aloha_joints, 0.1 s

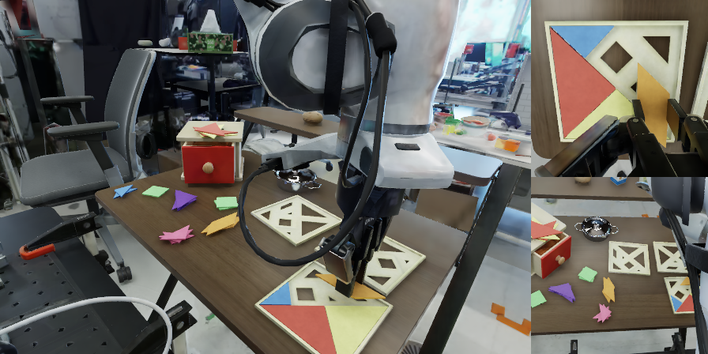R joints 4 41 -24 -113 28 148 47, 554 -213 35, -2 0 -100, 100 5 -2, 29. Camera 249 -348 318, 65 64 -41, 71 -70 4
[0.066, 0.708, -0.419, -1.980, 0.492, 2.586, 0.827, 0.32]

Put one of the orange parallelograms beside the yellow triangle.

[0.064, 0.737, -0.415, -1.954, 0.513, 2.603, 0.831, 0.00]
